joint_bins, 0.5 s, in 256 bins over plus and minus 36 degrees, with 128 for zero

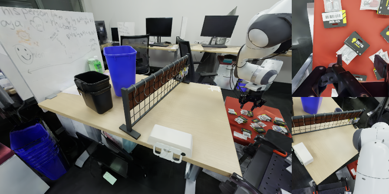R joints -6 63 -45 -113 73 139 144, 313 -455 -68, 0 0 -100, -90 -44 0, 58. Camera 229 513 460, 67 -51 -54, -61 -79 -1

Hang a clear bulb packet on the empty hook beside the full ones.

132 140 139 128 150 136 184 166
